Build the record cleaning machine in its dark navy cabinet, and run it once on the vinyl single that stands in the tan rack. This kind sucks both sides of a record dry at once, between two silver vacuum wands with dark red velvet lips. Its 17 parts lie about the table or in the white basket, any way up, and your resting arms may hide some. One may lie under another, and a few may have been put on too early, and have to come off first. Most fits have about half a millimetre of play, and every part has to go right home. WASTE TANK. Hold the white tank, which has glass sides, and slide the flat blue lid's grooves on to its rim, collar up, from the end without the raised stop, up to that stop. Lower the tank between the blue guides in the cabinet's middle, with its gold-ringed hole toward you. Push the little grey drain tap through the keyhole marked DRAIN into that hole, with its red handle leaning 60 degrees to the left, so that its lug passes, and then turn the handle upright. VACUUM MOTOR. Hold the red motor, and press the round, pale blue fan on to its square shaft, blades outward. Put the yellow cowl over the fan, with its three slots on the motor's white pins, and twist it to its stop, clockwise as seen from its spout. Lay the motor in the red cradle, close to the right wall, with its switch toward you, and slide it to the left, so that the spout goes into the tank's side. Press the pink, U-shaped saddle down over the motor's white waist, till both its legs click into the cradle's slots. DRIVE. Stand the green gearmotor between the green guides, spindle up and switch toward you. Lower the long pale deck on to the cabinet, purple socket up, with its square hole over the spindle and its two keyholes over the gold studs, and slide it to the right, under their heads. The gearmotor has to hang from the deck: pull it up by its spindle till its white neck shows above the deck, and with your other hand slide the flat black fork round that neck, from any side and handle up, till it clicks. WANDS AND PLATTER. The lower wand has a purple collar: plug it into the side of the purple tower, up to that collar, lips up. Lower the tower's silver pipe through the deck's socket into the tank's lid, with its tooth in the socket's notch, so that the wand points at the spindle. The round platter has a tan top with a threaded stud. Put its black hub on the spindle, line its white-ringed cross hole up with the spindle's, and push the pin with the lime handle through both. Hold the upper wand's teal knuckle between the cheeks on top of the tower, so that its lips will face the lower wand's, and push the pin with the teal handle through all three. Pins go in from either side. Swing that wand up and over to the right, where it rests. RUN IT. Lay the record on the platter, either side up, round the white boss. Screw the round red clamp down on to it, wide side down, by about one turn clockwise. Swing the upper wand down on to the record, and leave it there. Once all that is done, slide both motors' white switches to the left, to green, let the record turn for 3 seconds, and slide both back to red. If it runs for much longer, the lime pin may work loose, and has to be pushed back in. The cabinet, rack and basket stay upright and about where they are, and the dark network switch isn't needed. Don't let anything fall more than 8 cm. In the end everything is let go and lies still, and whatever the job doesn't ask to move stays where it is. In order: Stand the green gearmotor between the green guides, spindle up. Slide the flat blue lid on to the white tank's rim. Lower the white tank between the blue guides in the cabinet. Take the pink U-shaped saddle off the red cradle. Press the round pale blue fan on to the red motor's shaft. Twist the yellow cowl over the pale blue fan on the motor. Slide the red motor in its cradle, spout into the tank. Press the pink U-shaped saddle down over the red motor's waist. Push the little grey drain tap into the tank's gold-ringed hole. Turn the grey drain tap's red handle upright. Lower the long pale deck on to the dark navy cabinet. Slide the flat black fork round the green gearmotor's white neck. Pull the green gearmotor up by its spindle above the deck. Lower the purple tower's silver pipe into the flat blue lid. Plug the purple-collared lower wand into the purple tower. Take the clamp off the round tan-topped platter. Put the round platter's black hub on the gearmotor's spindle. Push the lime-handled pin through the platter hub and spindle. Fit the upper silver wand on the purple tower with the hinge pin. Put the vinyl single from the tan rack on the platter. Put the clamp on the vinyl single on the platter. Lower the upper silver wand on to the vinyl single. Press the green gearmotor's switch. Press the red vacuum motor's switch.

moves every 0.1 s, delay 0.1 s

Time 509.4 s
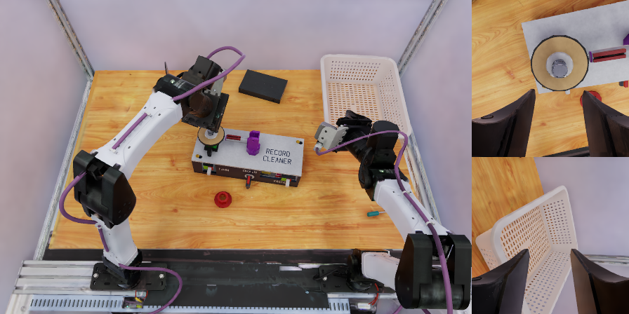C559 R573690395464529589526412539045 L480692391518587546594499465051

L500502499
L500502500
L500502500
L500502500
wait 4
L500498501
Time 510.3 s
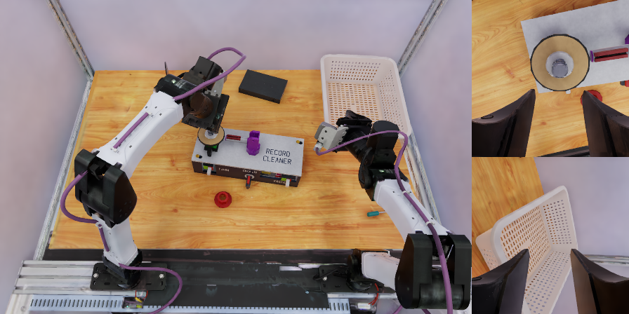C559 R573690395464529589526412539045 L480692391518588545594499465051

L500498501
L503504507503499500500
L505509512505499500500
L506510513505499500500
L505515513504499500500
L503517512
L503517510
